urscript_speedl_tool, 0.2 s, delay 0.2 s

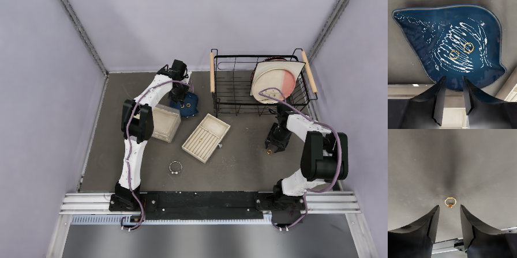R 332 915 397, 6 99 9, 85 0 -52, 37. L -101 874 641, 13 93 35, 93 0 -36, 30. Camera 946, -3 88 48, 100 3 0

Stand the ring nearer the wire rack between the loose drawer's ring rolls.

speedl(in_tool([-0.002, 0.001, 0.016, 0.00, 0.01, 0.00]), a=5) # right
rq_move(147) # right
speedl(in_tool([-0.004, -0.001, 0.005, 0.04, -0.02, 0.01]), a=5) # left
rq_move(169) # left
